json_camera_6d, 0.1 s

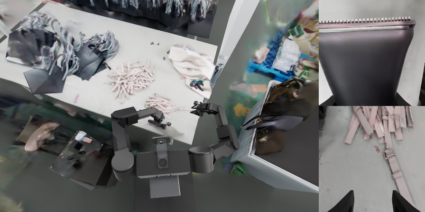R 268 34 1356, -72 10 69, 30 -85 44, 40. L -2 155 1410, 3 48 88, -42 80 -43, 39. Camera 1354, -2 -47 -88
{"right": {"position": [0.268, 0.034, 1.356], "rotation": [-0.628, -0.523, -0.576, 0.301, -0.846, 0.440], "gripper": 0.040}, "left": {"position": [-0.002, 0.155, 1.410], "rotation": [0.907, 0.357, -0.225, -0.421, 0.801, -0.425], "gripper": 0.039}}

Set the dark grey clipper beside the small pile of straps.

{"right": {"position": [0.268, 0.034, 1.356], "rotation": [-0.628, -0.523, -0.576, 0.301, -0.846, 0.440], "gripper": 0.040}, "left": {"position": [0.002, 0.155, 1.420], "rotation": [0.905, 0.364, -0.220, -0.425, 0.801, -0.422], "gripper": 0.029}}
